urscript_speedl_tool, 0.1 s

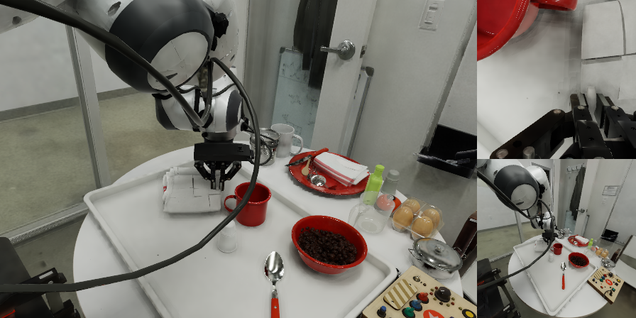R -29 528 761, 1 100 0, -100 1 -4, 9. Camera 559, 3 50 87, 100 -6 0

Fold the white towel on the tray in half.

speedl(in_tool([-0.001, -0.004, -0.132, 0.46, -0.08, 0.00]), a=5)
rq_move(255)
